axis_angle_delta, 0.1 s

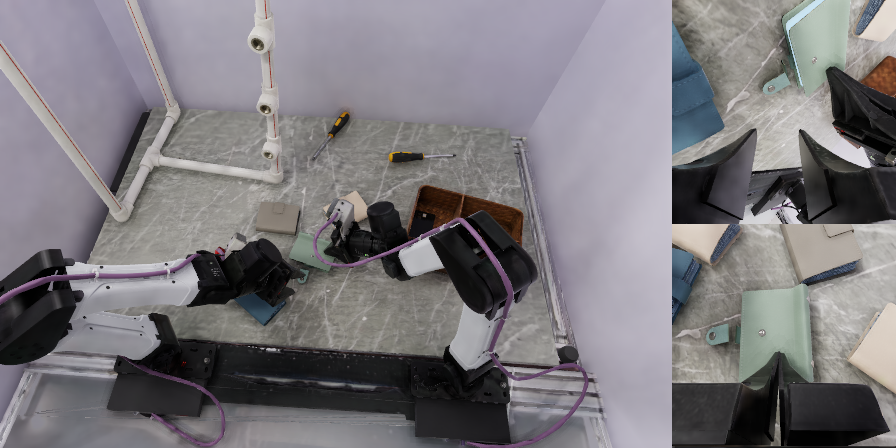R 276 -11 41, 25 86 -44, 95 -31 -6, 0. L 177 58 68, 52 -34 -79, 64 -46 62, 44. Camera -180 -46 910, 52 2 -85, 7 -100 2

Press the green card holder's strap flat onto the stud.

right position: 0.1 0.2 -0.7; rotation: -0.23 -0.47 0.85 1.6
left position: 0.7 -0.6 -0.6; rotation: -0.76 -0.18 -0.63 1.8; gripper: 4.4
